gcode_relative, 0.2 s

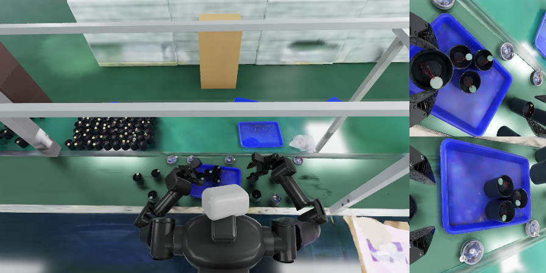R 472 -193 108, 9 55 -83, 99 -15 1, 67. L 426 110 141, 28 -48 -83, -86 -51 0, 62. Camera -143 42 1420, 57 3 -82, 2 -100 -3

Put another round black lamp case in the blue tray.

T1 G91 G1 X-1.9 Y-32.0 Z-4.0 A0.1 B-0.1 C-0.4 S67.3
T2 G91 G1 X-6.3 Y-26.4 Z-4.2 A0.3 B0.3 C0.7 S21.3
